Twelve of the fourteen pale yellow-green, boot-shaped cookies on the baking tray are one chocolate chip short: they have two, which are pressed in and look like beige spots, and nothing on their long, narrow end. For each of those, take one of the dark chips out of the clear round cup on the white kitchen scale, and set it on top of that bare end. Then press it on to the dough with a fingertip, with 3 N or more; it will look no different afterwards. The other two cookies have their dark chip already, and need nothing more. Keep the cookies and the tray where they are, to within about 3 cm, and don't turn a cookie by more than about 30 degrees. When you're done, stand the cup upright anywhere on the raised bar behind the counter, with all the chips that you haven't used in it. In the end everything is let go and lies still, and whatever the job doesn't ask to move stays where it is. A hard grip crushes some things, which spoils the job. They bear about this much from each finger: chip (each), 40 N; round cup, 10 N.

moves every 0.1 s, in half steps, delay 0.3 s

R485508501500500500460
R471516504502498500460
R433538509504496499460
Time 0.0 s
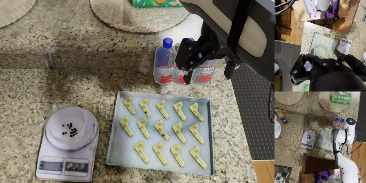C553 R541629354498599486402495479089e555556244

R399556517506496499460
R357578521506496499460
R332592524508494502460
R311604526508494502466
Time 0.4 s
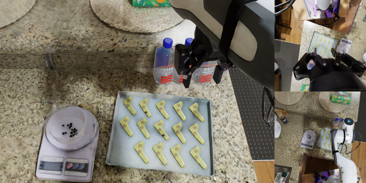C553 R534633355499599487403496476057e554555246

R301612528508494502475
R296616531508494502485
R294616532508494502495
R301612536508494502500
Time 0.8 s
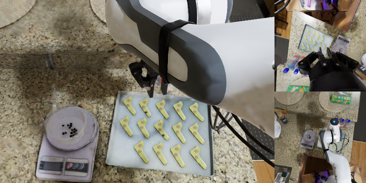C553 R507647358500600492405498470018e549556253

R307602539508496502500
R329588541508496502500
R349578543506496499500
R386556541506498499500
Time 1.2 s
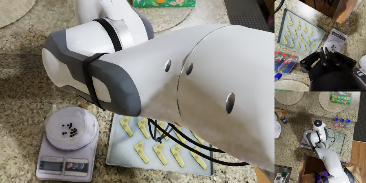C553 R477665359500600496407499464013e538559266

R415538538
R449518533
R472502527
R486494522
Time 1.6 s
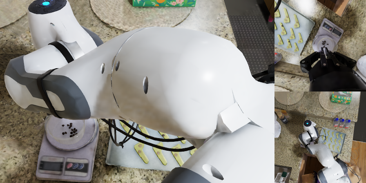C553 R457677362500600498408499461013e529564277

R491490516
R493492513
R494496509
R497500505
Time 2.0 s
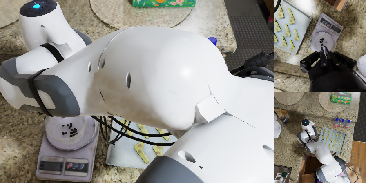C553 R455678364500600499408499461013e526566279

hold
hold
hold
hold
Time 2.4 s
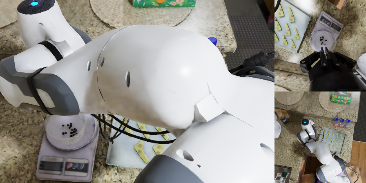C553 R454677366500600500407500462013e526566279

R501498496
R501498496
R503498496
R502498498
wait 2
R500498498509484504500
R500498498517468507500
R495504497529442518500
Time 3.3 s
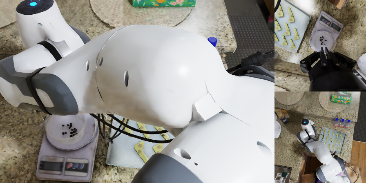C553 R454677366500600500407500462013e526566280

R494512491538424526500
R495532485532434525500
R496548481524450521500
R497560483514470513500
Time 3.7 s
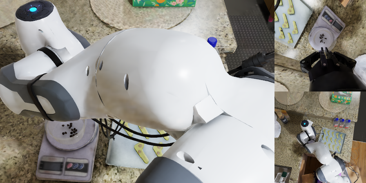C553 R451678368493599510418500443013e527566279

R498566489508482510500
R499558496505490507500
R500552500503494507500
R504532503503496505500
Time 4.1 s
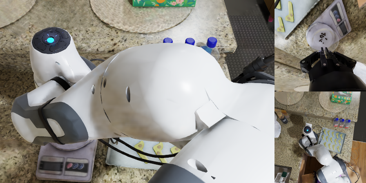C553 R449686365484597517430501429013e527565278

R504518503503496505500
R506506501503496505500
R506502501503496505500
R506500501503496505500
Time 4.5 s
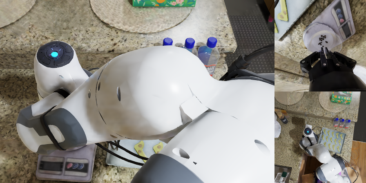C553 R448692365484597517431501428013e525567280

R506500501503496505500
R506502499
R507502497
R505500497
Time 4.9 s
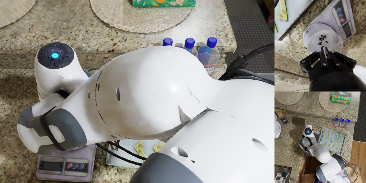C553 R448692365483597517431501427013e525567281

R503496496
R500494498
R500494498
R500496498
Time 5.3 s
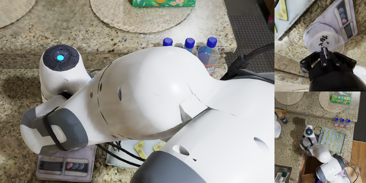C553 R449693365481597518432500427013e526567281

hold
hold
hold
R500506500
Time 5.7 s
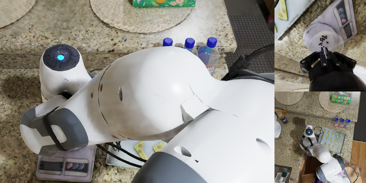C553 R449692365481597518432500427013e526567280

R498512500
R498512500
R498510502
R495508503
R495506505
R495506505
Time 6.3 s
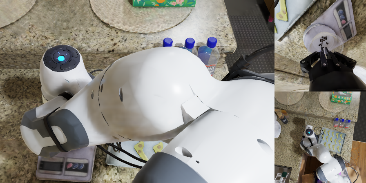C553 R449693365481597517432500427013e526567280

R495506505
R495506503
R495504503
R495502503
R495500503
R495498503
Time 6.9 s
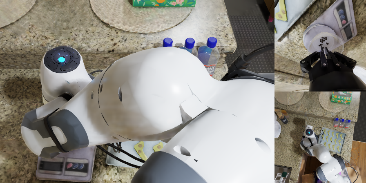C553 R449694365481597517432500427013e526567281

R495498503
R495498503
hold
hold
hold
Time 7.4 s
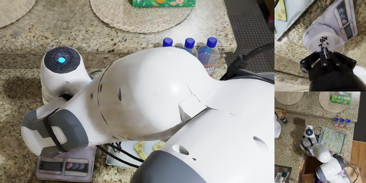C553 R449693365481597518432500427013e526567281

hold
hold
hold
R504506499
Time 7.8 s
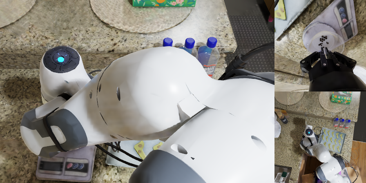C553 R448694365481597518432500427013e525567281

R505514497
R504514499
R504510499
R502504500
R504504501
R504504501
R504504501
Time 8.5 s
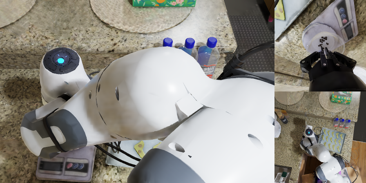C553 R448695365481597517432500427013e525568282

R504504501
R504504501
R504504501
R502504500
R502504498
R502504498
R502504498
R503502496500500500487
R503502496500500500487
R503502496500500500490
R503502496500500500495
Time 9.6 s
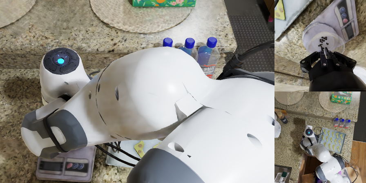C553 R448695365481597518432500427010e525568282

R503500496500500500495
R503500496498500500495
R503500496
R503500496
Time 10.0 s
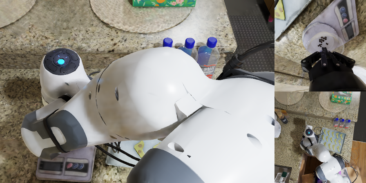C553 R448695365481596518432500427006e525568282

R503500496
R503500496
R503500496
R503500496
R503500496
R503500496
R503500496
R507482495
R510464492
R515432489
R515398489
R518382489
R523382486
R551412480502500500495
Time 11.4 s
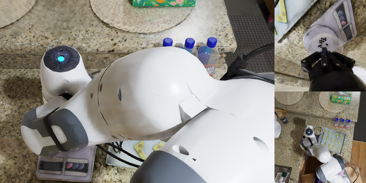C553 R450692364483597516431499428006e527566279

R576442474500502498495
R614464470499504496495
R644474465497506495495
R673474459497510495495
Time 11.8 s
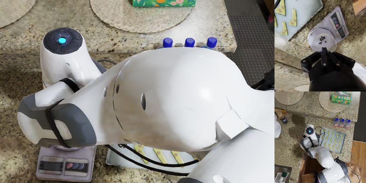C553 R459680361485598515429500429006e534561270

R691470454495512495495
R706466447495512495495
R711466444495512495495
R711466442495514495495
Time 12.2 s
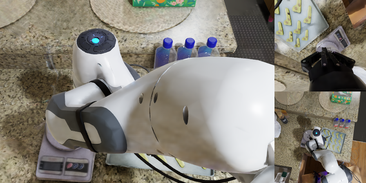C553 R481681357490599511425500434006e540558262

R709468444495512495495
R698480450497510493495
R686492456497510493495
R658518464499508494495
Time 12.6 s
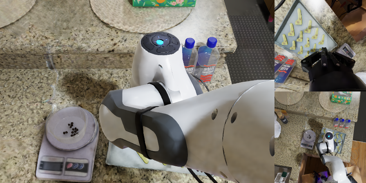C553 R514680348495600504419498441006e550556249

R638540472499506494495
R599556485501502494495
R569566502505500495495
R538562516507496495495
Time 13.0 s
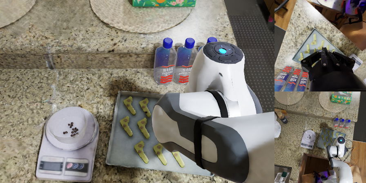C553 R541684340498600498415497448006e554556242

R520556524507496497495
R513536529507494497495
R508520532509494498495
R506508532510494500495
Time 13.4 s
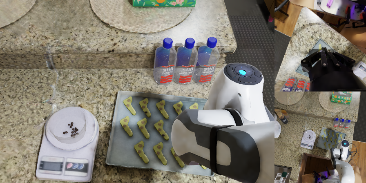C553 R549696336499600496414498450006e554555247

R506502532510496500495
R504500531510496500495
R502498529510496500495
R502496529508496500495
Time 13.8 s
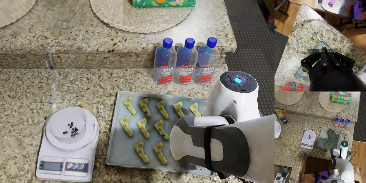C553 R550699336500600496414498449006e553555251

R502494529508496500495
R502492531510496500495
R502490531510496500495
R500488531510496500495
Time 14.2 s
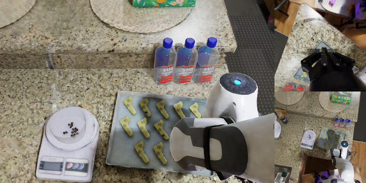C553 R550700336500600496414498450006e553556252

R501490525506496499495
R501492516
R502494513
R502496509
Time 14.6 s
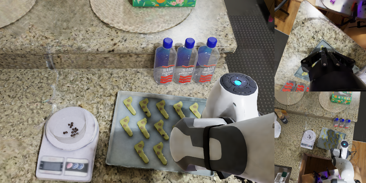C553 R550700338500600499414500449006e553556253

R501498504
hold
hold
hold
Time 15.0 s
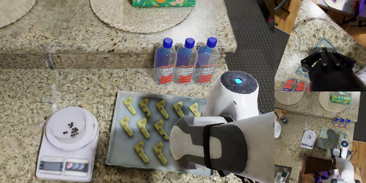C553 R550699340500600500415500448006e553556253

R502508500
R504514503
R503512505
R501510504
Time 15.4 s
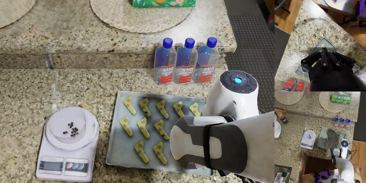C553 R550699340500600500415500448006e553556253

R499506504
R499502504
hold
hold
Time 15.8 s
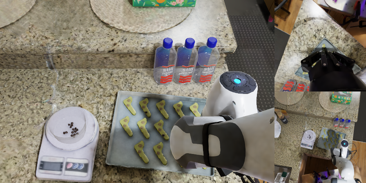C553 R550701340501600499415500448006e553556255

R498500502502500502516
R498500500502500502516
R496498499502500502515
R495494497500500502505
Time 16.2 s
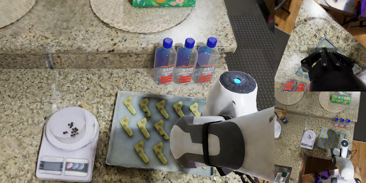C553 R551700341501600500415501448006e553556255

R495490497
R495486497
R496486497
R496488497
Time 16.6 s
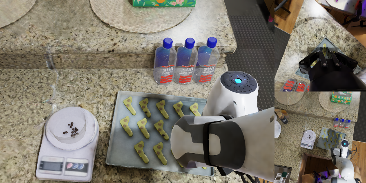C553 R551700341501600500415501447021e553556255

R495488495
R495488493
R495488493
R495490493
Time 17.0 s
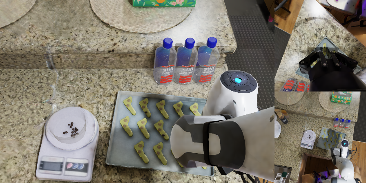C553 R551700341501600500415501447020e553556254

R497492495
R497496495
hold
hold
hold
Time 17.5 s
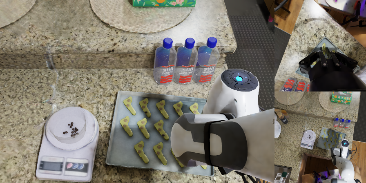C553 R550698341500600500415500448020e553556253

hold
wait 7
R504502499500500500479
R507500497502500500479
R511502496502500500482
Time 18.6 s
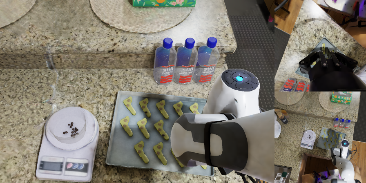C553 R550699340500600499415500448020e553556253

R513500494502500500492
R511504498
R508506502
R505510505
